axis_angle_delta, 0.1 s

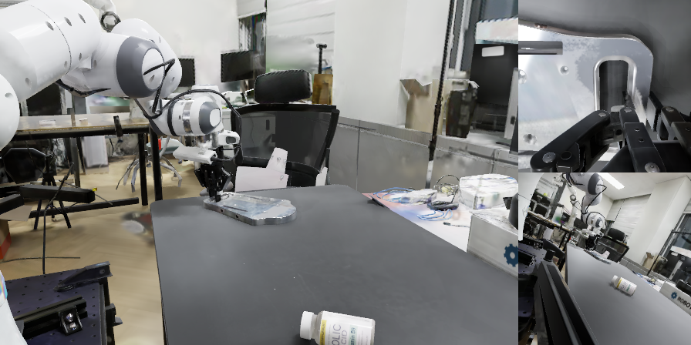R 520 611 19, 7 5 -100, -56 83 0, 18. Camera 180 -559 417, 37 89 -25, 92 -39 0

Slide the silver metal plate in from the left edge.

position: 0.4 -0.5 2.4; rotation: -0.01 -0.03 -1.00 3.6; gripper: 0.0
